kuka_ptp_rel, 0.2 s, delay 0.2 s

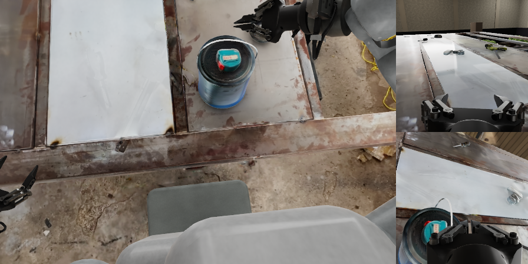R joints 37 22 -45 103 41 -31 -57, 544 -134 283, 45 64 -63, 87 -16 46, 8. L joints 92 -68 -102 -118 -23 31 77, 302 450 137, 89 -38 -26, -39 -92 -1, 89. Camera 117 9 848, 29 -3 -96, -11 -99 0

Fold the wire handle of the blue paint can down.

R: PTP_REL {A1 -1.66, A2 -1.94, A3 0.05, A4 3.88, A5 1.52, A6 -0.94, A7 2.92}
R: GRIP(2.3)
